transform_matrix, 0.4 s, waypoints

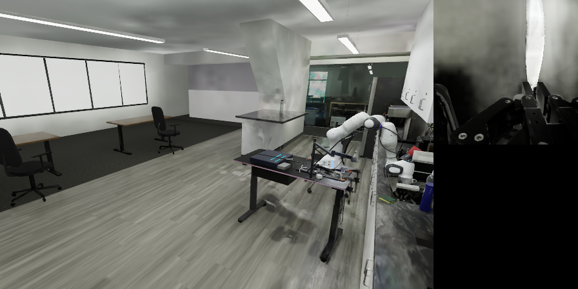R 556 -118 -130, 4 -5 -100, -98 -19 -3, 11. Camera 541 -2340 818, -64 72 -27, 75 66 0
matrix: 0.188 -0.981 0.037 0.556 -0.980 -0.190 -0.053 -0.118 0.059 -0.026 -0.998 -0.130; gripper: 0.011

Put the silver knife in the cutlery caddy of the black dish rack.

matrix: 0.193 -0.981 0.020 0.555 -0.980 -0.194 -0.039 -0.118 0.042 -0.012 -0.999 -0.132; gripper: 0.000
